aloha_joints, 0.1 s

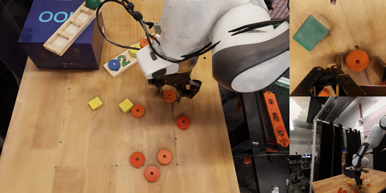R joints 4 7 1 -140 0 147 -68, 483 43 15, -1 0 -100, -95 30 1, 50. Camera 530 328 552, 4 -45 -89, -100 -9 0
[0.071, 0.128, 0.013, -2.442, 0.005, 2.563, -1.189, 0.61]

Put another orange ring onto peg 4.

[0.067, 0.131, 0.015, -2.452, 0.013, 2.582, -1.208, 0.50]
